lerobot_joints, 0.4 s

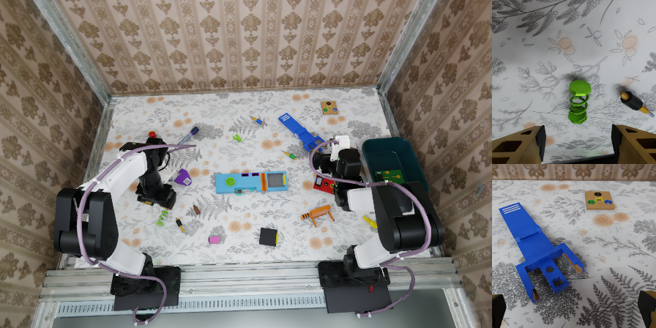R joints 2 89 22 42 3 1, 383 -286 89, 90 0 -43, 1 -100 2, 93. L joints -12 90 58 -67 -2 8, 219 275 74, -16 6 -99, -28 -96 -1, 47. Camera -138 -9 939, 49 1 -87, -3 -100 -2
{"right_j1.pos": 2.1, "right_j2.pos": 88.8, "right_j3.pos": 21.9, "right_j4.pos": 41.9, "right_j5.pos": 3.4, "right_j6.pos": 0.6, "right_grip.pos": 100, "left_j1.pos": -11.8, "left_j2.pos": 90.2, "left_j3.pos": 58.1, "left_j4.pos": -66.9, "left_j5.pos": -1.7, "left_j6.pos": 7.8, "left_grip.pos": 51}

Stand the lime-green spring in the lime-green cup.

{"right_j1.pos": 2.1, "right_j2.pos": 88.8, "right_j3.pos": 21.9, "right_j4.pos": 41.9, "right_j5.pos": 3.4, "right_j6.pos": 0.6, "right_grip.pos": 100, "left_j1.pos": -11.9, "left_j2.pos": 90.2, "left_j3.pos": 56.4, "left_j4.pos": -63.3, "left_j5.pos": -1.8, "left_j6.pos": 9.1, "left_grip.pos": 50}
